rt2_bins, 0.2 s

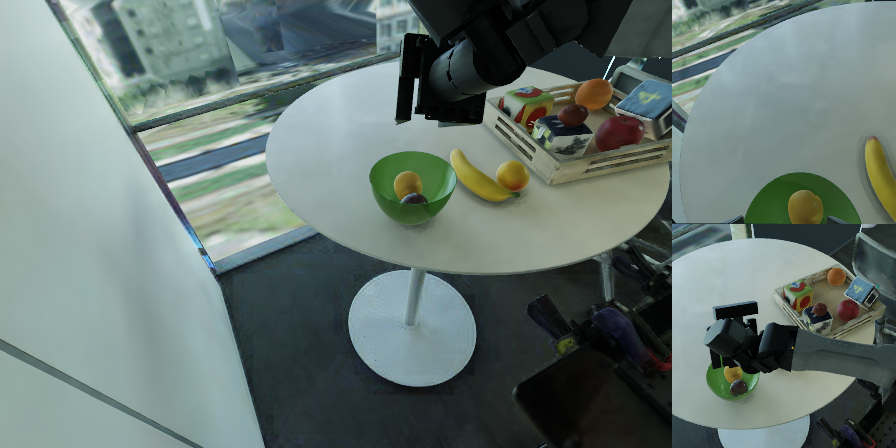R 515 250 195, 82 -21 -54, -36 -91 -19, 66. Camera 146 542 457, 66 -24 -72, -43 -90 -9

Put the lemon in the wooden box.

0 131 129 123 127 129 126 29
